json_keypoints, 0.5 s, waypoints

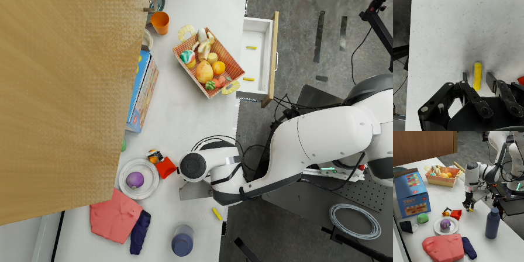R 516 306 11, 0 -1 -100, 86 51 -1, 42. Camera 496 343 995, 8 -18 -98, -91 -41 0
{"arm": {"points": [516.6, 307.1, 131.4, 489.4, 290.3, 11.7, 542.7, 321.6, 11.2]}}

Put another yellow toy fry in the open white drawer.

{"arm": {"points": [517.1, 307.0, 132.6, 507.6, 301.3, 12.6, 525.9, 312.1, 12.5]}}
